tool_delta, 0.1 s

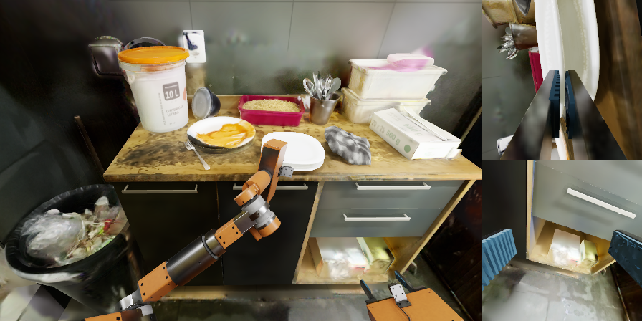R 395 643 323, 0 38 92, 95 -29 12, 88. L 121 412 576, 38 33 87, -18 94 -28, 4. Base. Camera 456, 0 58 81, 100 0 0

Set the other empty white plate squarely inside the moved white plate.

L502502501499500500496
